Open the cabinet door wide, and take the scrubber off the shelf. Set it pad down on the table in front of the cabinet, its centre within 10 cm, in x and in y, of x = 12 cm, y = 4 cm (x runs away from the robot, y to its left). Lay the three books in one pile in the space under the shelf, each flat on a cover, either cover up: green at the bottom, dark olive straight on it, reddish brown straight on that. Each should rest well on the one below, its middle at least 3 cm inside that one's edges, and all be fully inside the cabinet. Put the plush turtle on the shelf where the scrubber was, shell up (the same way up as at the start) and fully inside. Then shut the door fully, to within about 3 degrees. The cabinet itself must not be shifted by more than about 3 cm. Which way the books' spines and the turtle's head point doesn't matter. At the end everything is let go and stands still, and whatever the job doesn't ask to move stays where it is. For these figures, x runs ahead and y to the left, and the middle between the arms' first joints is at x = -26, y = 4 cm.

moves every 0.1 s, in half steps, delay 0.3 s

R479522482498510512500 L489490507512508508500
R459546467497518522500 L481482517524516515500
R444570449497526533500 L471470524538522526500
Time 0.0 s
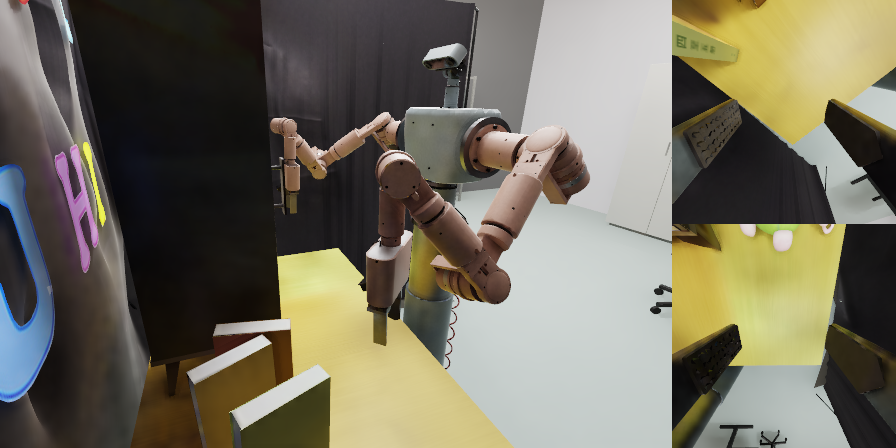C520 R455607590497600499468500595082e484574632 L526609395502600500546499589082e569578386

R431582438497534539500e536550487 L462462529543526534500
R428588433498532542500e540552478 L460458529546526537500e535508478
R428588434500530542500 L460458529546526539500e536512481
R435600443501524547500 L461460527543524540500
R444608453501516551500 L462460529541524540500
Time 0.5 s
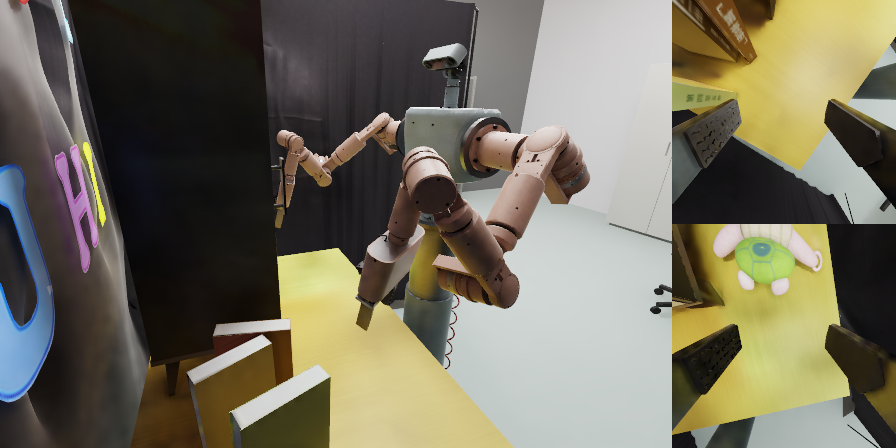C520 R440620578469595499493498600082e490583629 L518601400482594528563489577082e572579384

R482614498501490553493 L462460531542522542500
R516616533502466554493 L462458531544520545500
R535594563503464539494e588512666 L460456535544518545500
R543570564502462524500e559476652 L458452536544514543500
R525536543504478514500 L455444544549510542493
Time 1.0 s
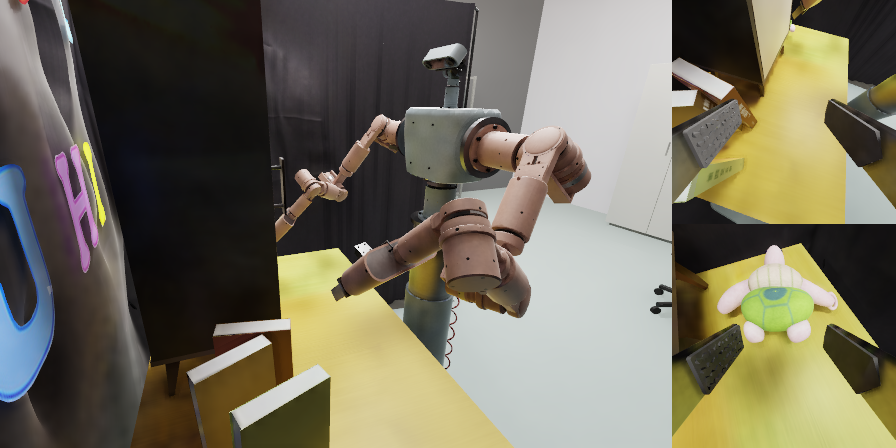C520 R425644568429570500503502600077e508599630 L507589406461564566583494555082e578583384

R514518522503494503500 L455440550554506540493
R506504502e492492506 L452434558558504535488
R503502503e488490504 L450430563558502533489
L448422569560500527483
R502504501 L449420573564502524486
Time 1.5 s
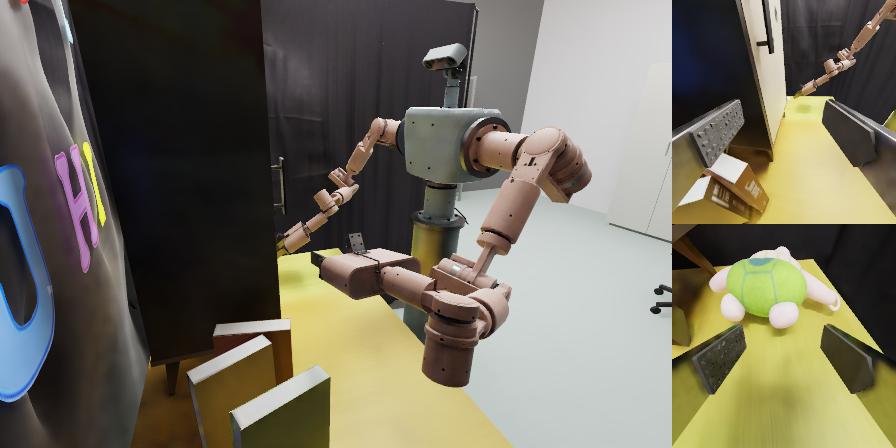C520 R430656577419557486483501599073e521599655 L495574416452513587588507548075e575589396

L458432566553504518485
L468446555542504513489
Re487490502 L484470533523502506495
Re487490502 L497494516508502501500
L501502504
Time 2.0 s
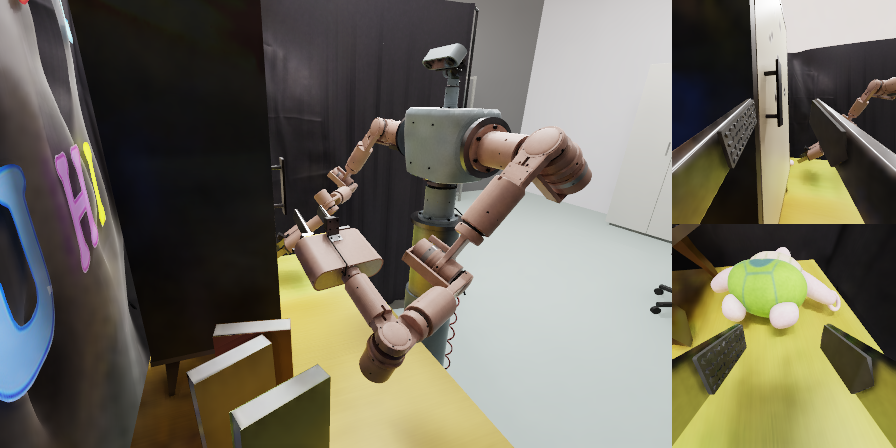C520 R430656577419557486483501599073e520598656 L483556431455460580587502550051e566593417

L501502504
L500502506
L501502504
hold
hold
hold
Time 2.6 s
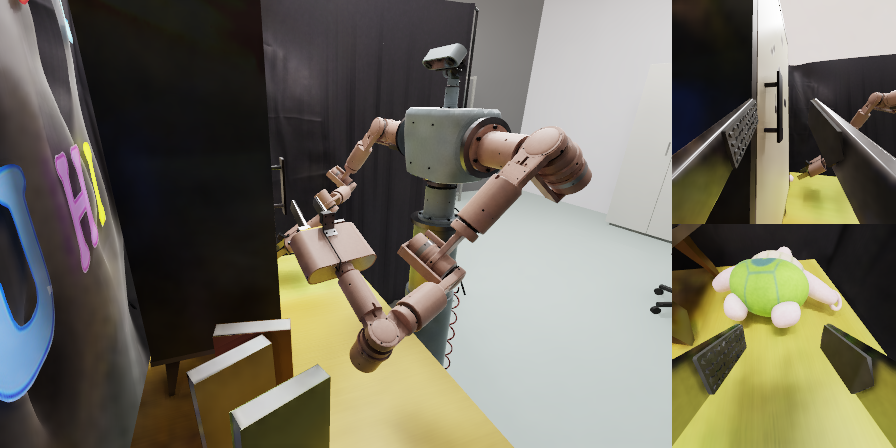C520 R431656577419557485482501598073e518598656 L482553434456454577587500550048e564593422

R473512499
R446526498503500499500
R441528494
R446528492
R453530490
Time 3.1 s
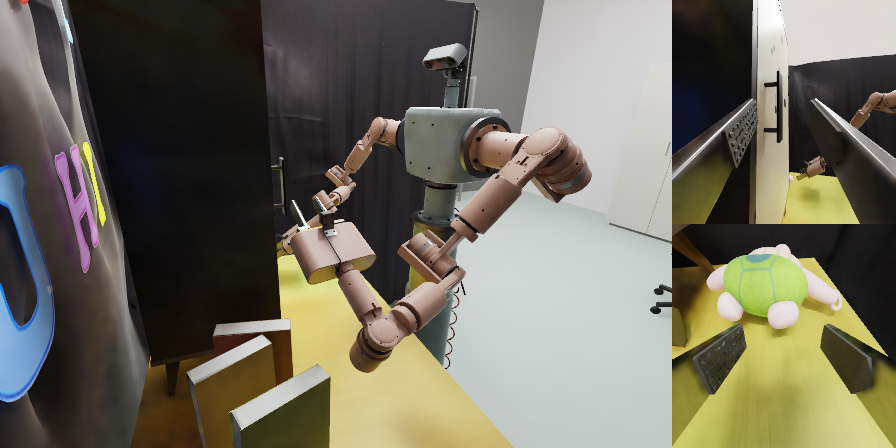C520 R427658578419557486483500599073e517597655 L482553434456454577587500550048e564593422

R455528491
R475514491500500500460
R493504495500500500460
R499500497500500500460
R500500500500500500462
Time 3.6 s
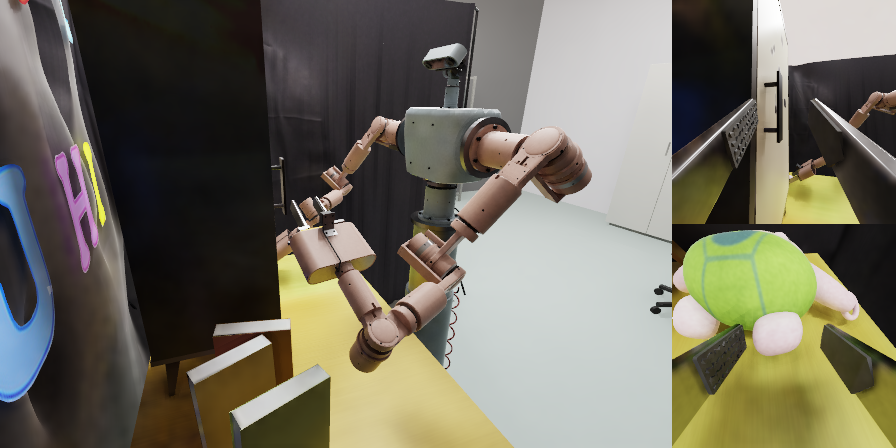C520 R415666577420558487483499599061e513598648 L482553434456454577587500550048e564593422

R501498498500500500463
R501498498500500500463
R500500500500500500463
R506474502
R511448504
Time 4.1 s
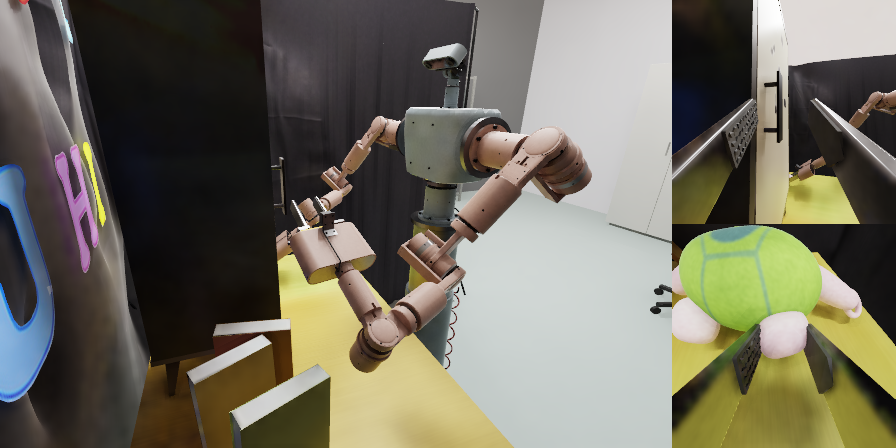C520 R414666576420558487483499599038e512598648 L482553434456454577587500550048e564593422

R505464504
R499488502
hold
hold
R530500517499486502490
R561502532499470502490
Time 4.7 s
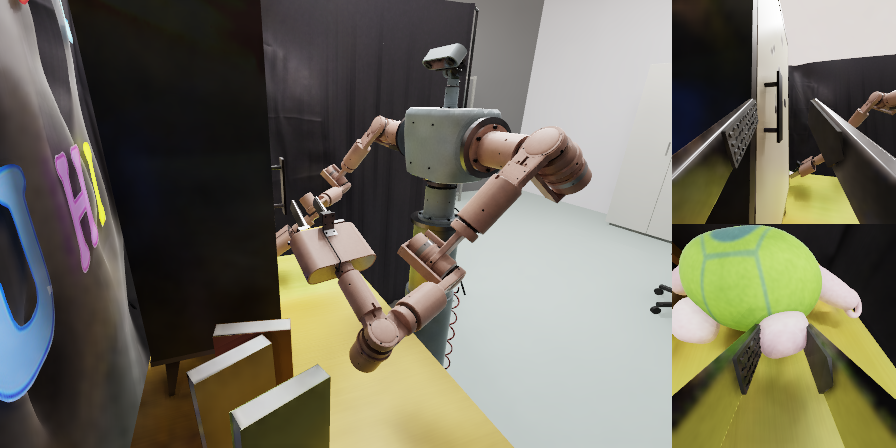C520 R416660576420558487483500599038e512595652 L482553434456454577587500550048e564593422

R594510558502456501490
R611508570500448500490
R623510573502442501490
R627508566504438501490
R631506537502436501490
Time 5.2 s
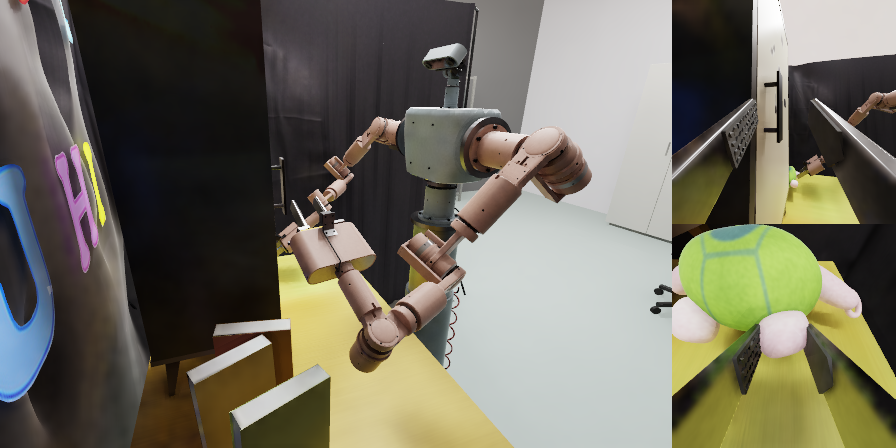C520 R426659580423556470464500593038e515588667 L482553434456454577587500550048e564593422

R636504511502434501490
R621500462500440500490
R603496424500448500490
R569484388497458501490
R545480372497468503490
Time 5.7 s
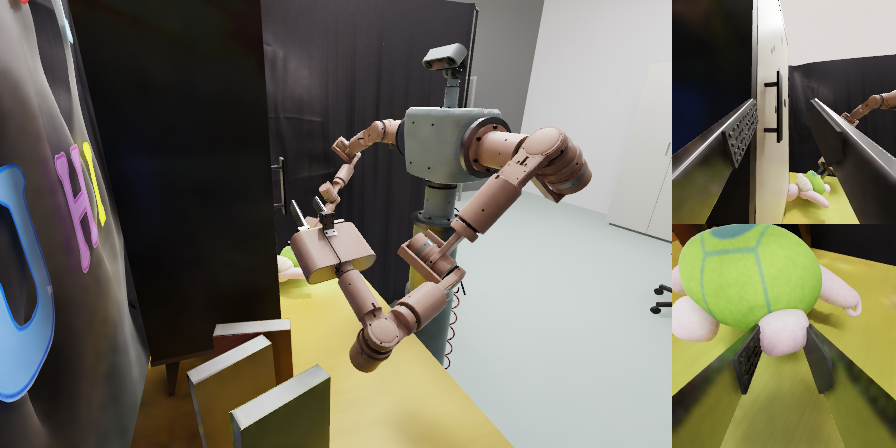C520 R463660589454556431416500555038e524566690 L482553434456454577587500550048e564593422

R527476361499474504490
R525476361499478502490
R524476358499480504490
R533484363497482501490
R534484359497488501490
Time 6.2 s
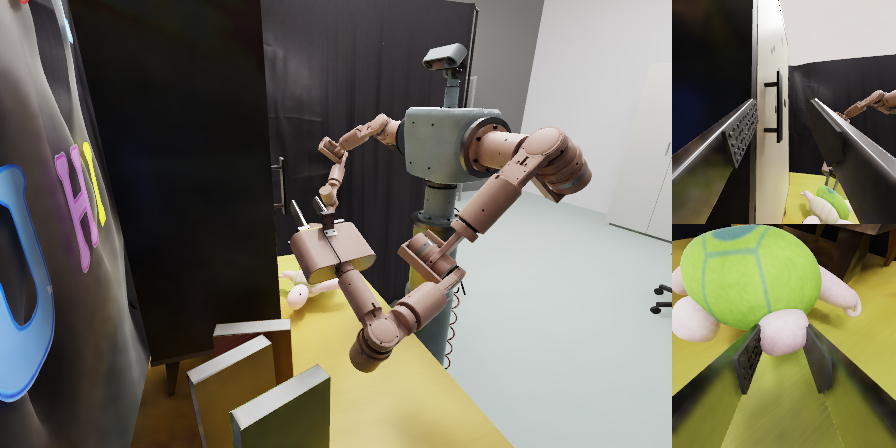C520 R479659561479556420403500526038e506564678 L482553434456454577587500550048e564593422

R536486360499492502490
R541488360
R542490360e474528374
R544492361501502498490e490538376
R546494363501508496490
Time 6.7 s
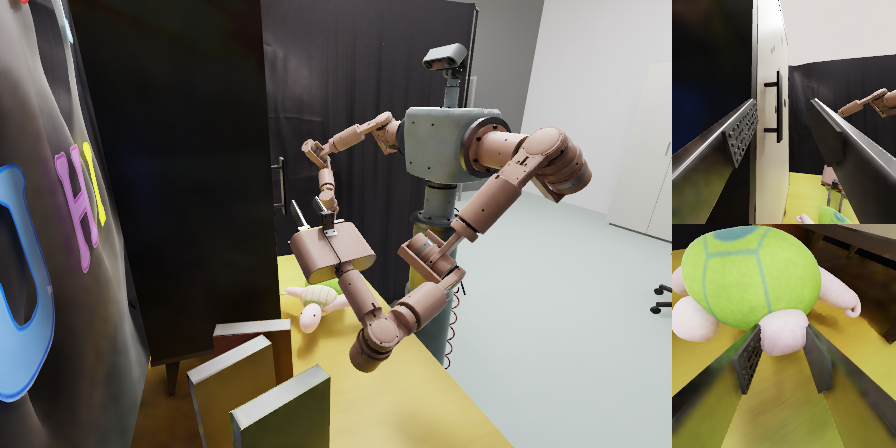C520 R486656530486555418401499516037e486565652 L482553434456454577587500550048e564593422

R550496363501510498490
R552498363501514498490
R555500367501516498490
R554500369501516498490
R542516403501512498490
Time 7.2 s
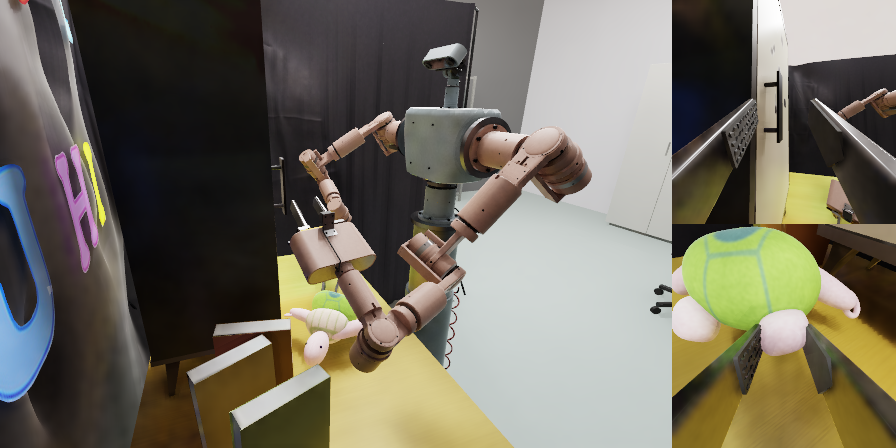C520 R496655493481557420403498522037e485574616 L482553434456454577587500550048e564593422

R534530433499506497490e561546447
R518544466e552546480
R509550486
R506530496500502500534
R507508498500502500534
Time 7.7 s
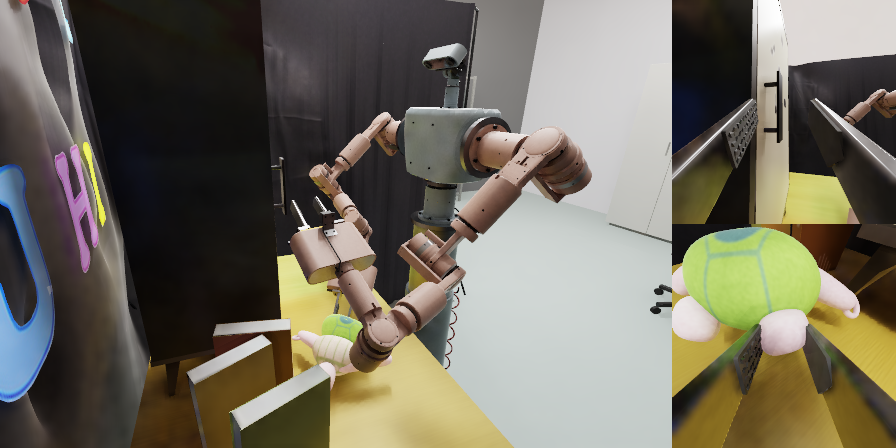C520 R505659469473558423405498532037e497584592 L482553434456454577587500550048e564593422

R503500499501500498523
hold
hold
hold
hold
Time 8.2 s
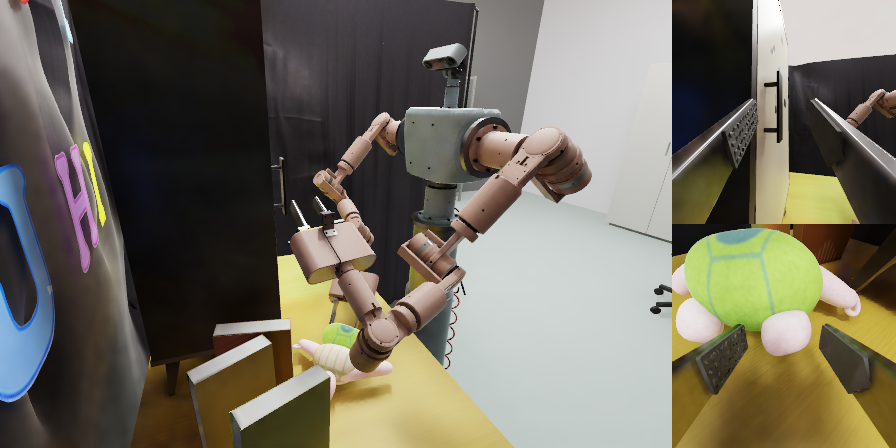C520 R506665468473558423406500533070e503589591 L482553434456454577587500550048e564593422

R510476527
R516454550
R503438584499498502493
R487430605499494502493
R452444613497490501481
R424456613497488501483e434430634
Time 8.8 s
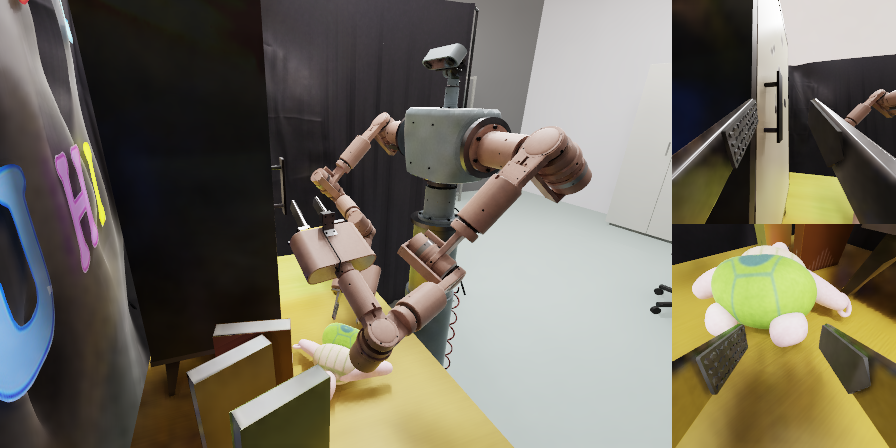C520 R509658474474557423405500532068e498586598 L482553434456454577587500550048e564593422

R414464614497486503477
R412464611496486501482
R413464616496484501480 Le510506491
R415462616495482502485 Le510508491
R421462618495482502485 L488496517
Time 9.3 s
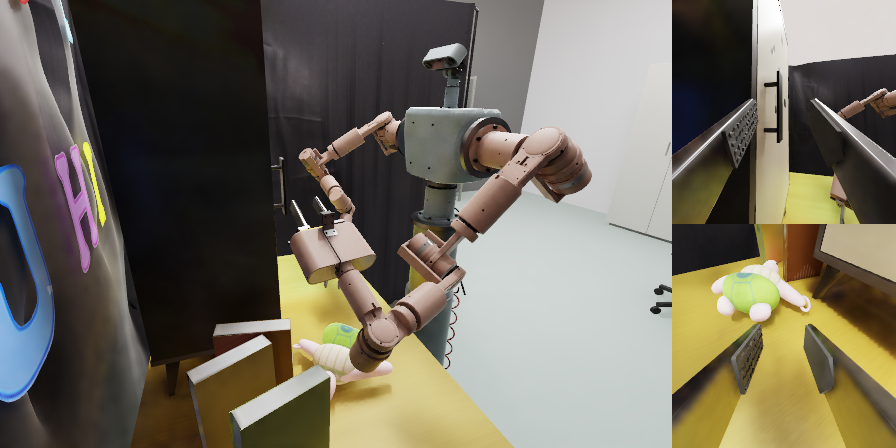C520 R496645501483555418402500521036e484571627 L482553434456454577587500550048e564593422

R422462619493480502489 L473486535
R428460621491478501492 L465482545
R434460621491478501495 L463478546
R438460624489476500492 L469482546
R441460626487476500495 L476486545
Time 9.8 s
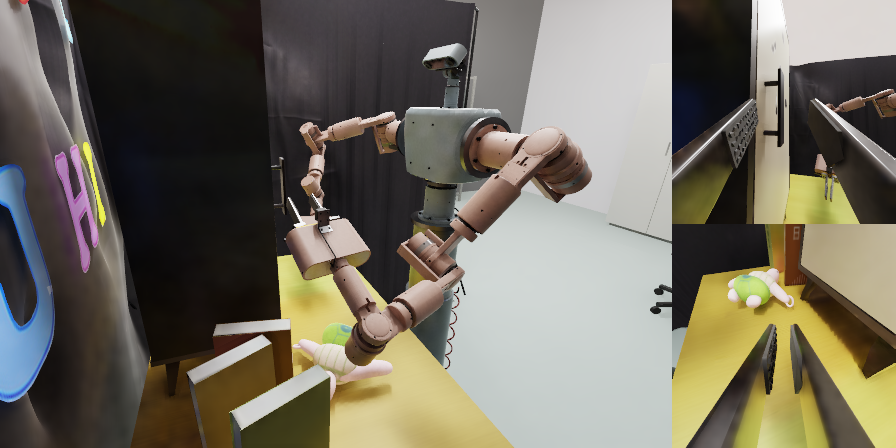C520 R479635530499549413400501501010e482548654 L478552438456454577587500550048e564593424

R448460626487474500500 L483490543e504508514
R452462625486474497500e499506496 L486492542e509512512
R461468605489478496500 L487498542
R471472583491480497500 L486496542
R486484542494488498500 L492496523
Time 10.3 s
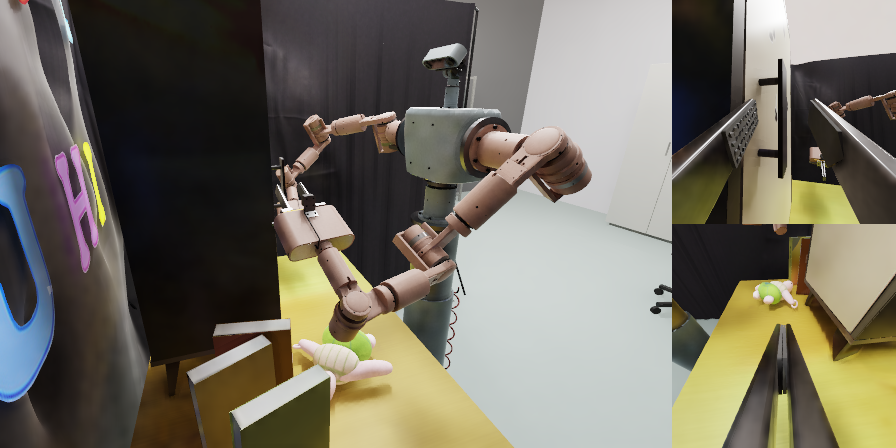C520 R464624562521539410403499477000e487542666 L471548449456454577587500550048e561591430

R495498509 L499498508
hold
hold
L521498514502496501500
L541498527502492501500
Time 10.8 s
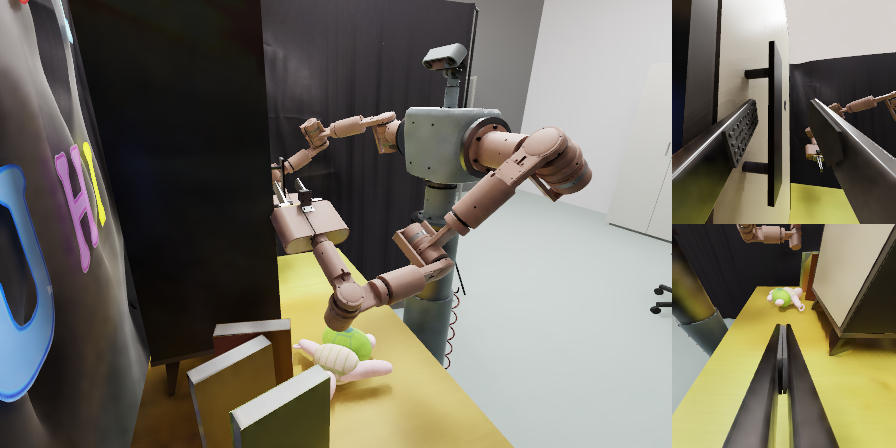C520 R459620576531534411406500467000e485545662 L469547455456453577587500549048e561592435

L553500537503488503500
L554500540503488503500e572550561
L561500551506486502500e601564550
L569504558506484502500
L572506561504484501500
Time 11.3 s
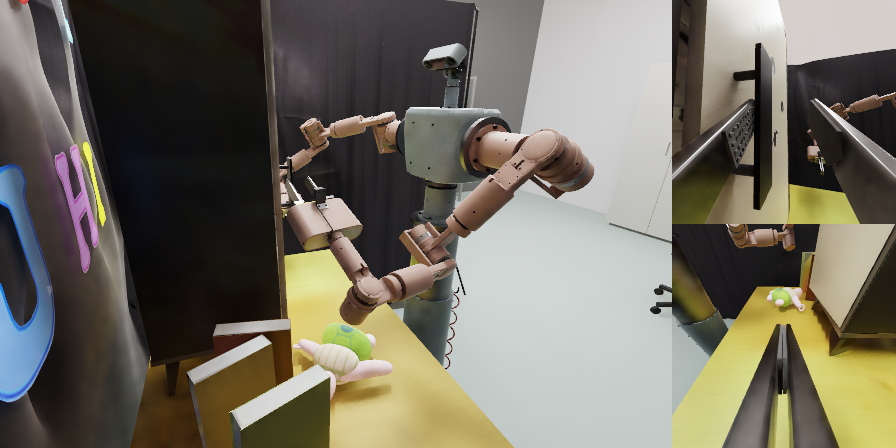C520 R459620576531534411406500467000e485545662 L476547459452452574584501555048e567597444

L571506559504484501500e630548535
L571518510502494501500e604540481
L572532464501506498500
L534534438498514495486
L504530429496520494486e490504371
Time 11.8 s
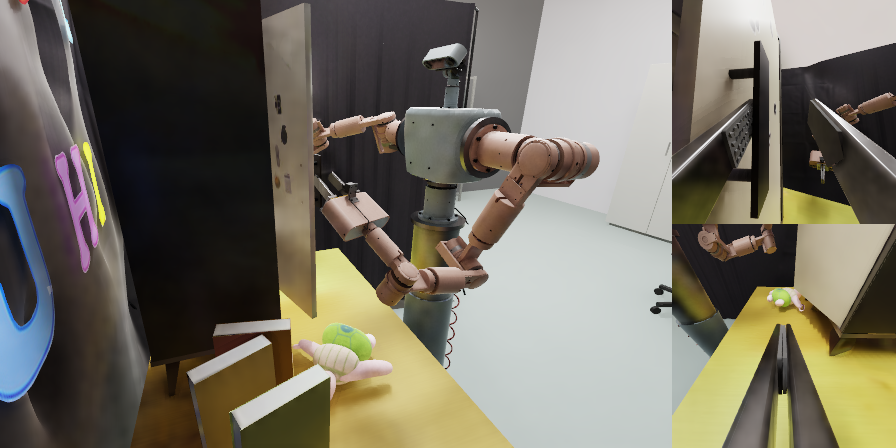C520 R459620576531534411406500467000e485545662 L493548472443449564574501567048e595611453

L466524429495522496474e451486356
L440520435492524497477
L428518462491524497476
L426518487489524494483
L439520534489520494500
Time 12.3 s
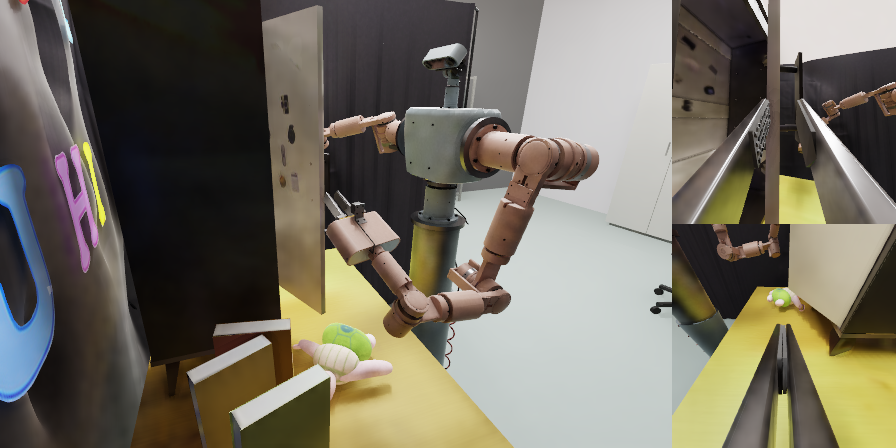C520 R459620576531534411406500467000e485545662 L495556456451453574583500556021e596613430

L455518567489514494500
L499518576491510495500
L533514569493506495500
L547512567494506498500
L550518570494506498500
